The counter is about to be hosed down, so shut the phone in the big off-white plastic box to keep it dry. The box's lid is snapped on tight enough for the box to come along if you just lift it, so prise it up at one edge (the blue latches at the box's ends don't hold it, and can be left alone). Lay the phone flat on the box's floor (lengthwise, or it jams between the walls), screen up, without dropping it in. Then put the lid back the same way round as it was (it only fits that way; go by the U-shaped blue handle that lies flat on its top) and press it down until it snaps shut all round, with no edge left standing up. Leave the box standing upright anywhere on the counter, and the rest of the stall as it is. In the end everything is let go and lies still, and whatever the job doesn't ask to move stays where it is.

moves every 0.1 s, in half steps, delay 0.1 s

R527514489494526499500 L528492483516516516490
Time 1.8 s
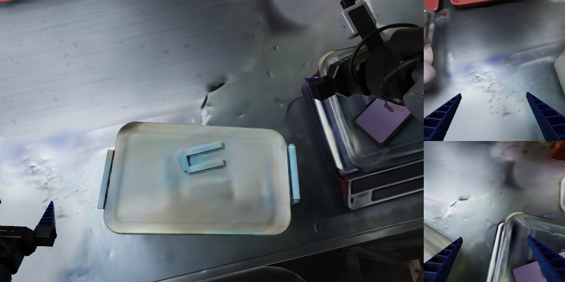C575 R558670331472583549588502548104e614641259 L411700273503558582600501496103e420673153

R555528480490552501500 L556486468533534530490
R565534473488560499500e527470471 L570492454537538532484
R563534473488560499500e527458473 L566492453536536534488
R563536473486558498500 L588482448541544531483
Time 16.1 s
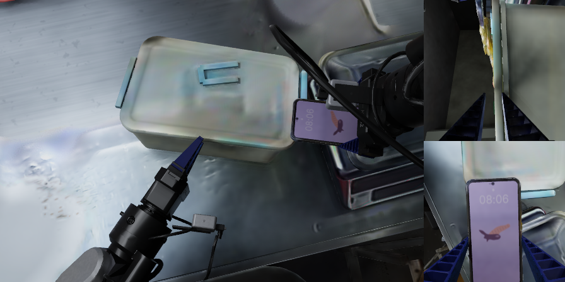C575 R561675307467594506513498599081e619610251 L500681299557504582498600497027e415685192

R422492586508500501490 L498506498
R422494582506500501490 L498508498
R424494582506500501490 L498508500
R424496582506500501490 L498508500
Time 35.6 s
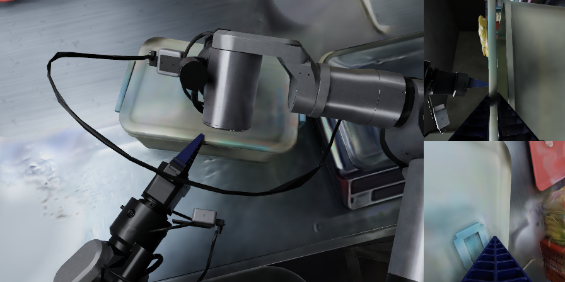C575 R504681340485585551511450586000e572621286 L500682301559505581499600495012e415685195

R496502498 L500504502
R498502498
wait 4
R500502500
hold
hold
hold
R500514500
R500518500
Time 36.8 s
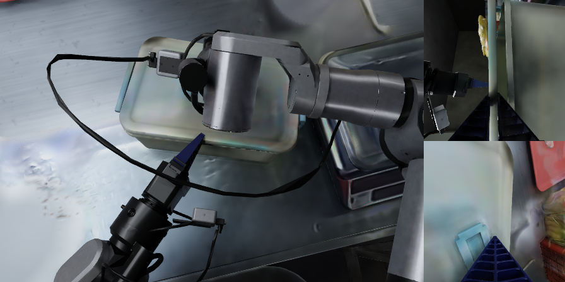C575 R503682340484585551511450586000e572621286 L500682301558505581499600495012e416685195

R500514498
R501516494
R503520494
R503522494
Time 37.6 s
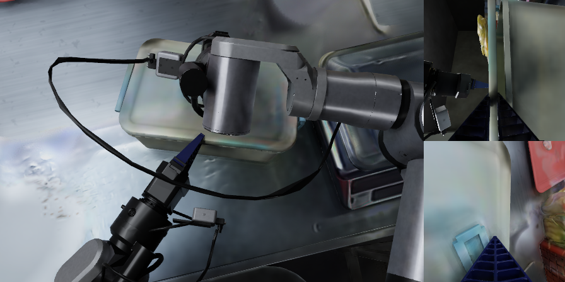C575 R502683341483583553511449585000e572622286 L500683302558506581499600494012e416685195

R507528493 L500496500
R507528491494502497500e500496500 L500496498
R507530489494502497500e500496500 L500496498
R510530487492500497500 L500496500
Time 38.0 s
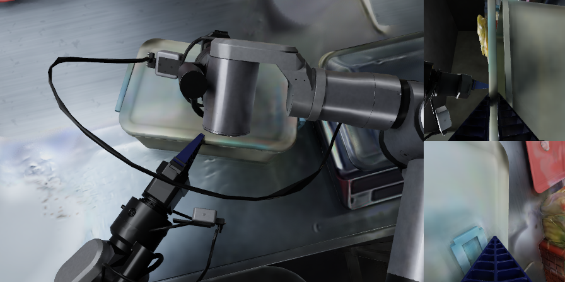C575 R502683341483583554512448584000e572622286 L500683302558506581499600494012e416685195

R510530487492500497500 L500496500
R510530487492500497500 L500496498
R510530487492500495500 L500496498
R510530487492502495500 L500496500
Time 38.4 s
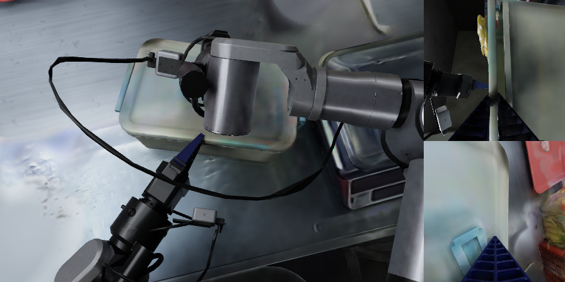C575 R502683342482583554512448584000e572621286 L500683302558506581499600494012e416685195

R510532487492502497500 L500492500500500498514
R510532485492500497500 L500490498500500498507
R510532485492500497500 L499494488502500500509
R510532485492500495500 L498502478
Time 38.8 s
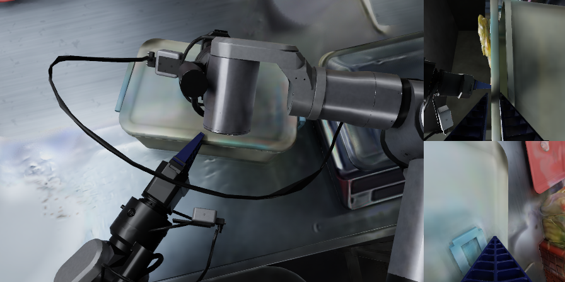C575 R502683342482583553512448584000e572621286 L500682301558505581499600494019e416685194

R510532485492500495500 L494506467500500500506
R510532485492500495500 L492506461
R510532485492502495500 L476508461
R510534485492502495500 L460508465
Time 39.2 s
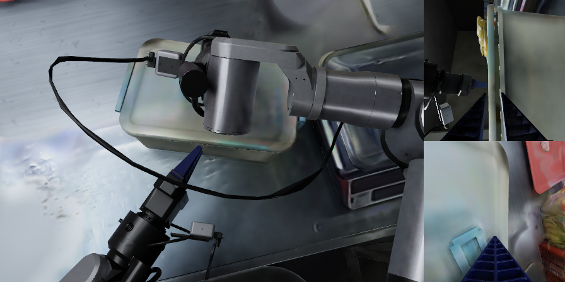C575 R502683342482583553512448585000e572621286 L499684294558506581499600494025e415684187

R510532485492500495500 L470506483
R510532485492500497500 L491498495
R512532485492500497500 L500492500
R512532485492500495500 L498492500
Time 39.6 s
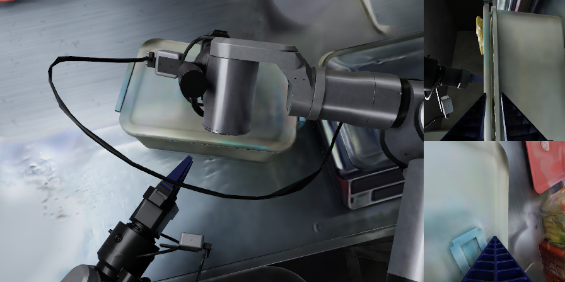C575 R502683342482583554512448584000e572621286 L494686291558506581498600494025e413682181

R512532485492502495500 L498492502
R510534485492502495500 L500492502
R510534485492500495500 L500494500
R512532485492500495500 L500494500
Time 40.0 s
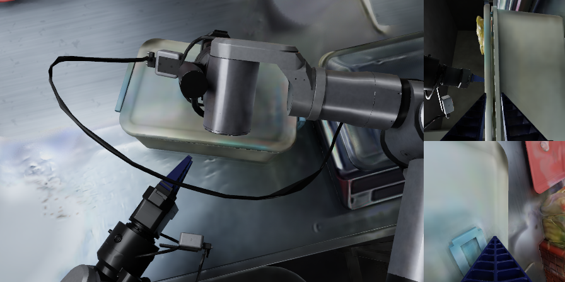C575 R502683342482583554512448584000e572621286 L494686291558506581499600494025e413682181

R512532485492500495500
R512532485492500497500
R512532485492500497500
R512532485492502495500
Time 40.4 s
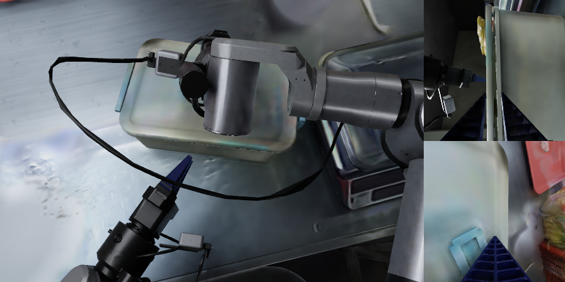C575 R502683342482582554512448584000e572621286 L494685291558505581499600494025e413682181

R512534485492502495500
R510534485492502495500
R510532485492500495500
R512532485492500495500
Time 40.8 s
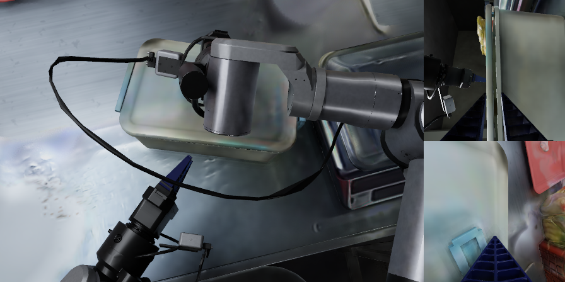C575 R502683342482582554512448584000e572621286 L494685291558505581499600494025e413682181

R512518485492500495500
R512502485492500495500
R508482465492502495500
R503464454494502497500
R495466433492500499500
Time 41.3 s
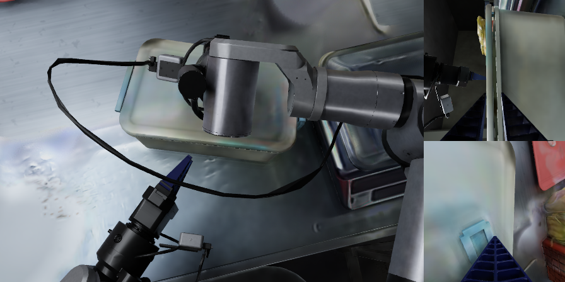C575 R503682337485585550511451586000e572620286 L494685291558505581499600494025e413682181

R497482417488502499500
R496494407484502496500
R496494407484502496500
R495508435490500497500
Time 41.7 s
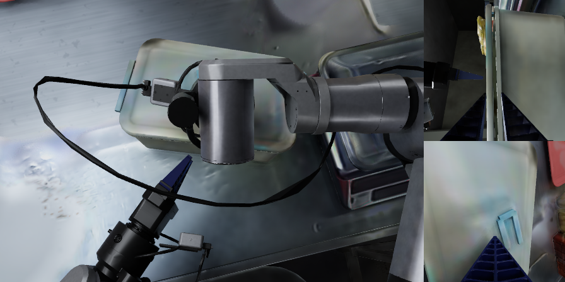C575 R503679320487590542513460591000e572617285 L494685291558505581499600494025e413682181

R498522464
R502530486
R501528494
R500522498
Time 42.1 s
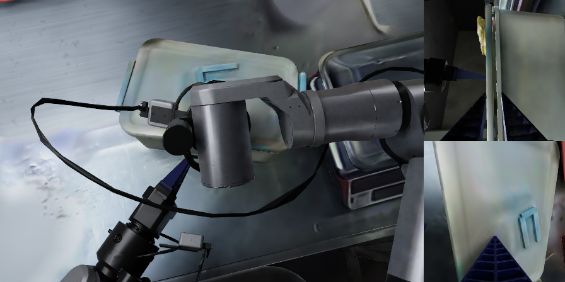C575 R502682313488591540512461591000e571617286 L494685291558505581499600494025e413682181

R502524496
R502526496e500498500
R505530494e500498500
R500500500500500500500
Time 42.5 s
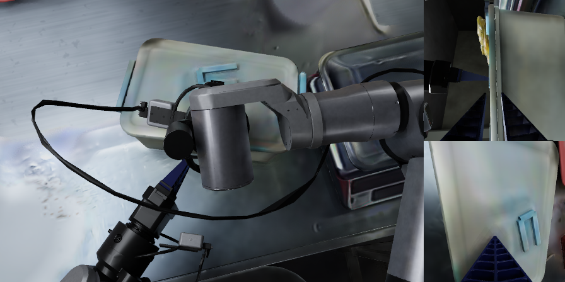C575 R501683314486590542513460591000e571618286 L494685291558505581499600494025e413682181

R500500500
R502504496
R500494500
R500494500
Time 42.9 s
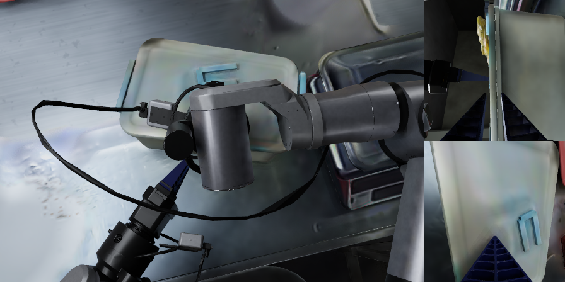C575 R501683314486590542513460591000e571618286 L494685291558505581499600494025e413682181

hold
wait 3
R502474502500500500514
R504448500500500500509
R518440504502500500517
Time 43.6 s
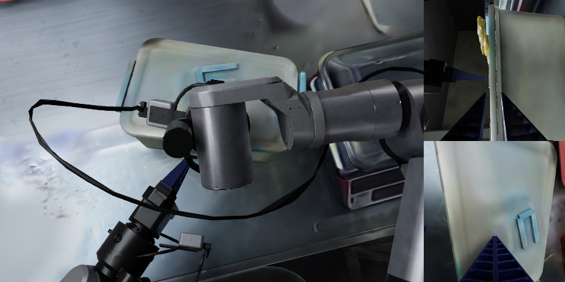C575 R501680313487590541512461591006e571616285 L494685291558505581499600494025e413682181

R532448502502500500510
R551456498500500500522
R557460496500500500516e559462474
R563462497500500500524e564462471
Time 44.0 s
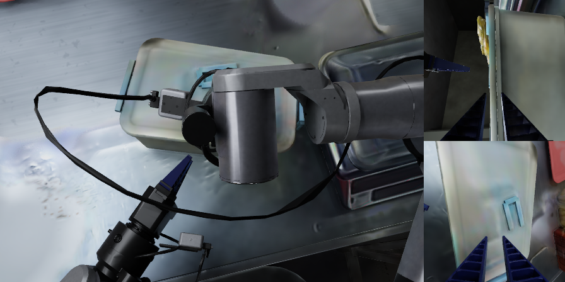C575 R509670313487590541513461591029e578611283 L494685291558505581499600494025e413682181

R563462497502500500516
R536478498502500502509
R510494499
R500504498
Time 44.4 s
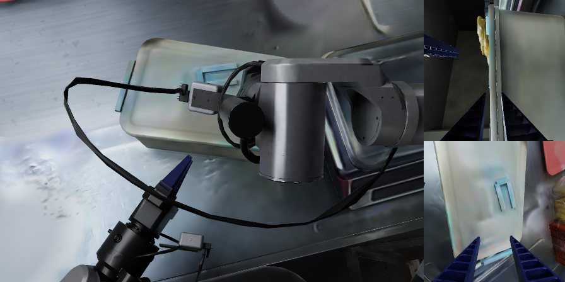C575 R519664313486590542513460591049e588606278 L494685291558505581499600494025e413682181

hold
hold
hold
hold
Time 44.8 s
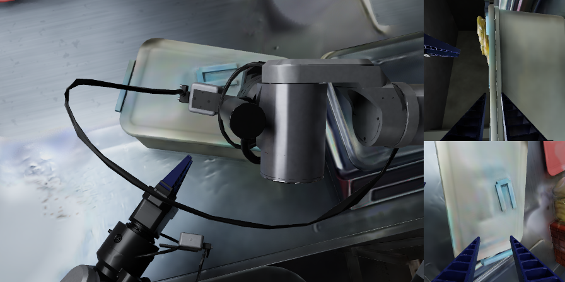C575 R519664313486590542513460591049e588606278 L494685291558505581499600494025e413682181

hold
hold
hold
hold
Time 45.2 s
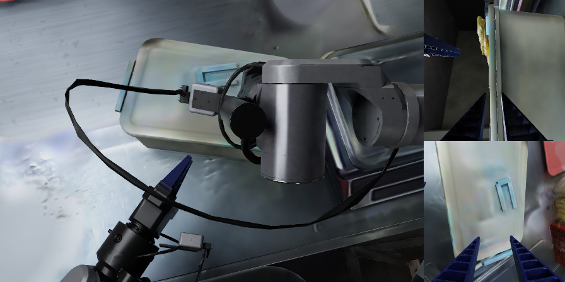C575 R519664313486590542513460591049e588606278 L494685291558505581499600494025e413682181

hold
hold
hold
hold
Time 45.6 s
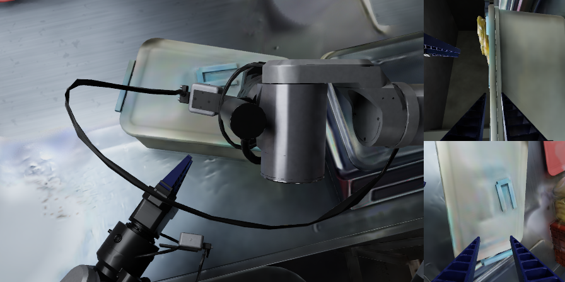C575 R519664313486590542513460591049e588606278 L494685291558505581499600494025e413682181

done
